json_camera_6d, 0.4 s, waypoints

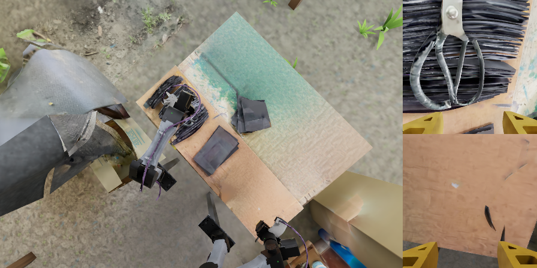R 313 447 1039, 15 -15 98, 81 59 -3, 41. L -77 -109 1058, 11 -18 98, 69 -69 -20, 40. Camera 1212, 0 -5 -100
{"right": {"position": [0.313, 0.447, 1.039], "rotation": [0.574, -0.791, -0.210, 0.805, 0.592, -0.029], "gripper": 0.041}, "left": {"position": [-0.077, -0.109, 1.058], "rotation": [-0.713, -0.700, -0.045, 0.692, -0.693, -0.202], "gripper": 0.040}}

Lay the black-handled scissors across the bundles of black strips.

{"right": {"position": [0.313, 0.447, 1.039], "rotation": [0.573, -0.792, -0.211, 0.806, 0.591, -0.027], "gripper": 0.040}, "left": {"position": [-0.077, -0.103, 1.055], "rotation": [-0.719, -0.694, -0.042, 0.685, -0.698, -0.206], "gripper": 0.039}}
